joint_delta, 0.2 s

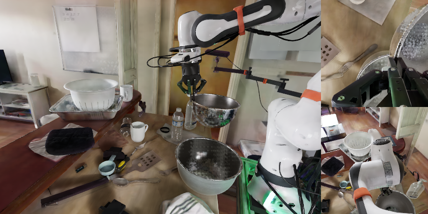R joints 7 -28 -16 -136 -11 101 -113, 360 -91 305, -15 -4 -99, -93 -33 16, 9. Camera 227 627 548, 34 -86 -38, -92 -39 4

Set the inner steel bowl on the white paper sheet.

R514496471485466532363491
